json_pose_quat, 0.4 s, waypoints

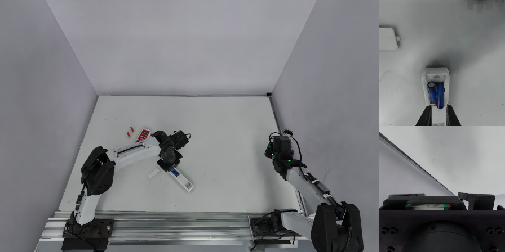R 322 -451 120, 66 -36 -66, 47 88 -1, 60. L 255 50 63, -3 -10 -99, 70 -71 5, 17. Camera -116 -25 964, 56 -1 -83, -1 -100 0
{"right": {"position": [0.322, -0.451, 0.120], "rotation": [0.398, 0.221, 0.884, -0.106], "gripper": 0.060}, "left": {"position": [0.255, 0.050, 0.063], "rotation": [0.041, 0.924, 0.379, -0.034], "gripper": 0.017}}

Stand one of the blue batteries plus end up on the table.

{"left": {"position": [0.253, 0.058, 0.039], "rotation": [0.015, 0.922, 0.385, -0.043]}}
